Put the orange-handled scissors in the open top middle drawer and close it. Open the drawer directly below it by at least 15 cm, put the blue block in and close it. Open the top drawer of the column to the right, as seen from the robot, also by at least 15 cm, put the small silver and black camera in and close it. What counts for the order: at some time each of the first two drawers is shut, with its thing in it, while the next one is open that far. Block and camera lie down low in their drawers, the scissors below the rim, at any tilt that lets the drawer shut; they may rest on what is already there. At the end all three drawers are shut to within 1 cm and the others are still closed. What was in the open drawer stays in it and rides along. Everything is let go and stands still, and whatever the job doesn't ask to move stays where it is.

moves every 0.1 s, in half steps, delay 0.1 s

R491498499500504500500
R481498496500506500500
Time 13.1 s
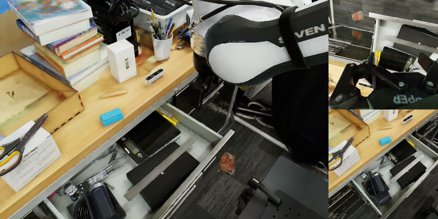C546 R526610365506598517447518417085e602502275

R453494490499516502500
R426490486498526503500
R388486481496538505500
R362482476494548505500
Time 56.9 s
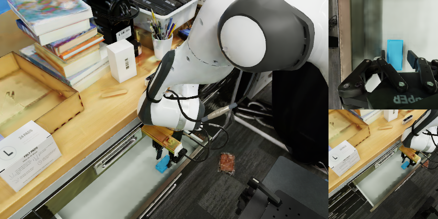C546 R499702374479594474425502566048e544543337

R493516507
R495510504
R497504500
hold
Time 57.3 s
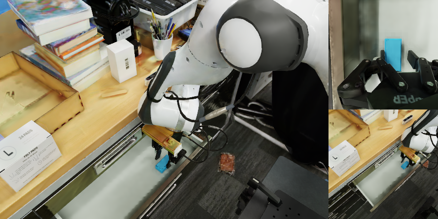C546 R498705375477594474425500566048e544545339

R498494499
R501494498
R503494500
R504496498
R504496498
R504496498
R504496498
R504496498
R504484498
R504474498
R505442496496500502500
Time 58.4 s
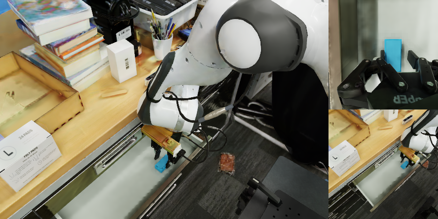C546 R498705375477594474425500566048e544545339

R507416493492500504500
R512382487488500506500
R518356481485500507500
R543366474487500508500
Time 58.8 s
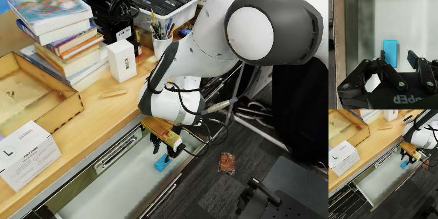C546 R497695376474593473425498566048e547539337

R567384469490500510500
R610426461498498516491
R640458456505496521491
R667482450511498525487
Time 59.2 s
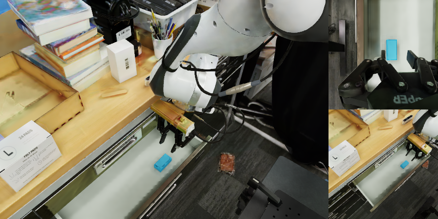C546 R505681375468591472426494566042e556527332

R679492454517498527493
R664500458521498525490
R642502464524498522495
R592524478527500514495
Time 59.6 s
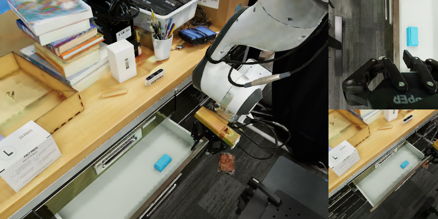C546 R530682370455587480428478566029e568521333

R554546487531504508500
R514570498533504499500
R490592503530506492500
R476584512521502491500
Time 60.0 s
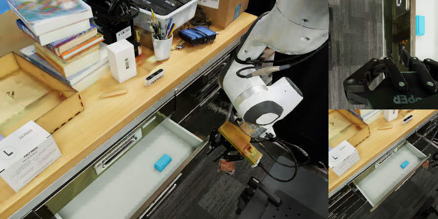C546 R540686369450587496432463563026e573522336

R466570527513500492500
R466550537507500493500
R465532541504500495500
R459522547508502499500
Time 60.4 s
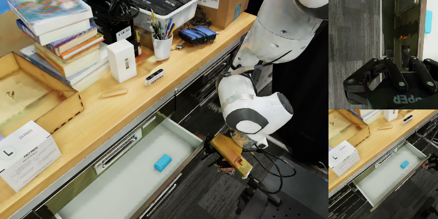C546 R536694370452588503432460561025e569529341

R452518549512504501500
R433518565524508505500
R411520586535510510500
R393520600543508519500
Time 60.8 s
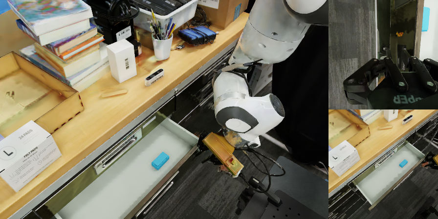C546 R531695375452587511434456561025e566531342

R383520610547506527500
R383520610546502536500
R388518607543500539500
R399518599540498541500
